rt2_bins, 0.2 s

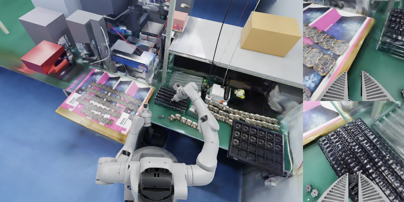R 704 -165 131, 35 23 -91, 56 -83 0, 19. L 607 84 69, 65 6 -76, 7 -100 -2, 29. Camera -145 30 1332, 57 0 -82, 3 -100 2

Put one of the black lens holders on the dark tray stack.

0 135 125 128 128 127 117 239 134 118 124 128 128 137 191
